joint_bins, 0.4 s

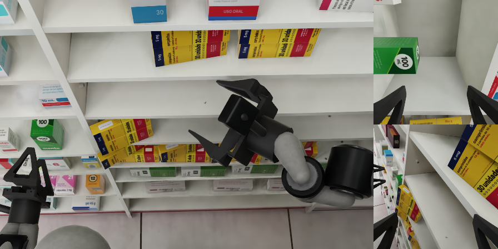R joints -20 65 -69 -139 11 7 14, 332 23 140, 59 75 -30, 80 -52 30, 87. L joints 40 38 16 -92 112 20 -42, 341 369 -89, 100 -9 1, -1 1 100, 70. Camera 16 70 810, 40 -1 -92, -3 -100 0

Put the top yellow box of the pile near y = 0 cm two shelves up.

157 105 138 159 111 107 119 250 128 128 128 128 128 128 128 196
